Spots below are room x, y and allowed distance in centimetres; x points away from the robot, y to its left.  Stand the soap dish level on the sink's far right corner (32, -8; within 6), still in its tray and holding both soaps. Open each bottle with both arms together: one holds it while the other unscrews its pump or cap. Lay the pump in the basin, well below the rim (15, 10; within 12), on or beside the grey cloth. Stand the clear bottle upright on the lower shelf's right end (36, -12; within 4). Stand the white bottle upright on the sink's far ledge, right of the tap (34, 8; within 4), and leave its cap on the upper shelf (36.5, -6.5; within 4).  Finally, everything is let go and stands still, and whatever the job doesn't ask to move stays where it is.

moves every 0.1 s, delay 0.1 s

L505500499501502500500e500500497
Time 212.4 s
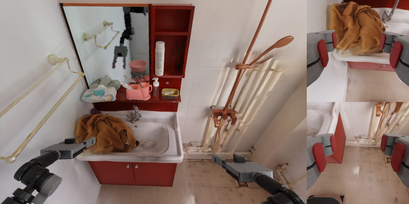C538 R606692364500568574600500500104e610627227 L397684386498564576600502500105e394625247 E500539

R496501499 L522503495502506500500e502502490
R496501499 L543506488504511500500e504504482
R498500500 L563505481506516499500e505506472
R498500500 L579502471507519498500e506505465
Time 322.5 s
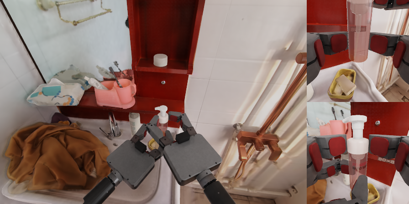C540 R509607357460500591591503540012e585630219 L512628357563500578578502437011e423628221 E500539

hold
L501500500
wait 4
R499500500500493500494 L500500500500505500495
R498500499499485500494 L501500499500509500495
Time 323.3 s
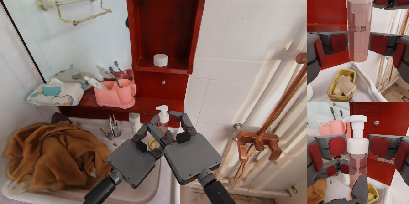C540 R509607358458500591591503542012e588630221 L513628357564500577577502436011e421629223 E500539

R497499498500482500493 L501499499502511500495
R498499498500481500494 L501499499501511500495
R499499499500481500494 L501501499500511501495
R500500500500482500494 L501499499501511501495
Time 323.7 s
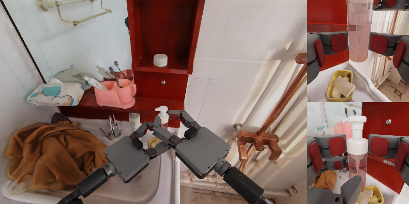C540 R509607357436500577577503564012e612630238 L513628357575500566566502425011e403631238 E500539

R500500500500483500494 L500500499501511500495
R500500500500482499494 L501501499500511500495
R501500500500482499494 L501501500500511501495
R502499501500483500494 L501500499501511501495
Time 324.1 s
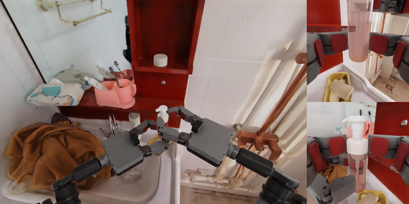C540 R508606356418500557557502582012e633618255 L513628356585499553553502415011e389626254 E500539

R501500501500483500494 L500500499501511501496
R501500501500482500494 L500501499500511500496
R501500501499482500494 L500501500500511500496
R501499502499483500494 L500500500500511500496
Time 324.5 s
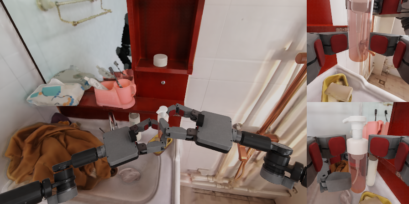C540 R508607355405500532532502595011e639604271 L514628355592499538538503408010e383617268 E500539

R501497503500489499494 L500499501501507501496
R501496504500496499494 Le508499504
R500496501499497500494e492501505 L500500500500502500496e508504499
R500497500499497500494e491502505
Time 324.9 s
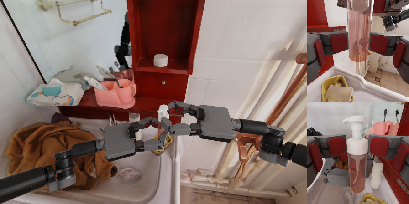C540 R508606355402501517518502598011e634596283 L514628355596500529529504405010e384612276 E500539

R500496502 L500500501499501500496
R500497501499498501494
L500500500500502500496
R500498501499499500494 L500501499
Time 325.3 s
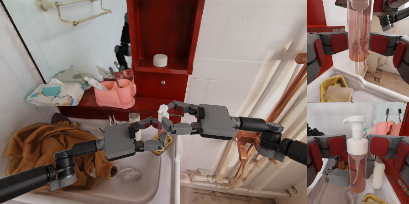C540 R508605355401500514514503599011e631596285 L514628355596500528528504404011e386612276 E500539

R500498500500498500494 Le507501501
R500498500500498500494 L500500500499502500495e508501501
R500498501499498500494 L500499500
R500497500499498500494 L501501499500502500495
